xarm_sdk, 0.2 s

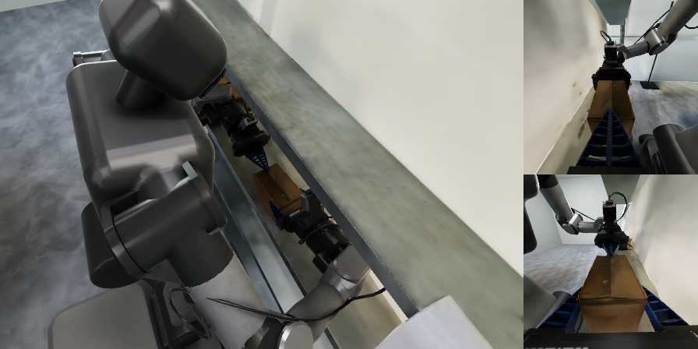R 292 -43 82, -10 98 -14, 99 10 0, 82. L 282 62 108, 10 -98 -17, -99 -10 0, 0. Camera 0 -501 825, 28 58 -77, 90 -43 0
right.set_servo_cartesian([291.7, -42.9, 82.2, -179.1, -81.9, 95.1])
right.set_gripper_position(692)
left.set_servo_cartesian([282.2, 62.2, 107.9, 179.8, -80.2, -83.9])
left.set_gripper_position(0)

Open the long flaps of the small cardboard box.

right.set_servo_cartesian([291.5, -42.8, 82.3, -178.9, -81.9, 94.9])
right.set_gripper_position(576)
left.set_servo_cartesian([279.6, 72.0, 108.0, 179.4, -80.3, -83.4])
